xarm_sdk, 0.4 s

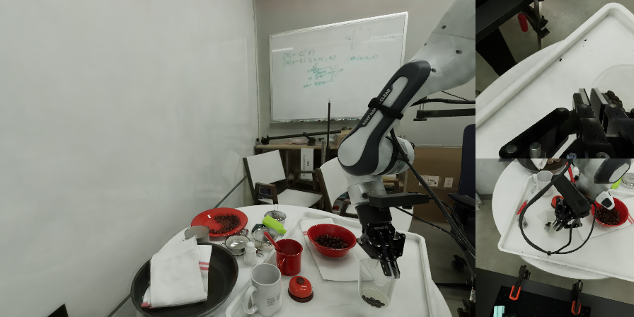R 380 4 132, -36 45 -82, 70 71 8, 6. Camera 408 580 546, 55 -80 -24, -83 -55 -6
arm.set_servo_cartesian([379.7, 3.7, 132.1, 174.4, -34.8, 138.5])
arm.set_gripper_position(65)

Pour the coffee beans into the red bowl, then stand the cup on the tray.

arm.set_servo_cartesian([377.4, 3.3, 136.8, 174.8, -34.8, 138.3])
arm.set_gripper_position(0)
